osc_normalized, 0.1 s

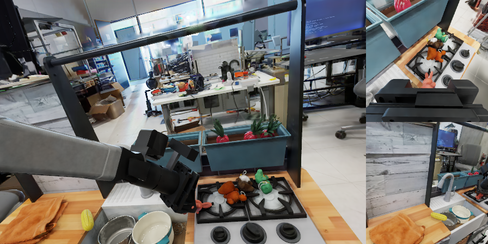R 545 -229 182, 43 -51 -75, -73 -68 4, 30. Camera 203 -352 573, 90 23 -38, 16 -97 -20

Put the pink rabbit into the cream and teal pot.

[-0.022, 0.074, -0.008, 0.007, 0.005, 0.103, 1.00]
